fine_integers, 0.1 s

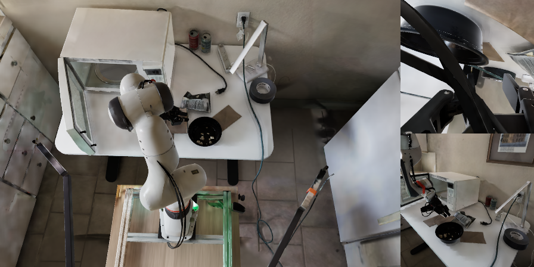R 468 -5 94, 12 -89 -44, 94 24 -23, 40. Camera -294 -109 1428, 45 2 -89, 4 -100 0
46793,-528,9408,12209,18320,-10296,3998

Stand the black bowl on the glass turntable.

47431,-455,9423,11888,18246,-10384,3972
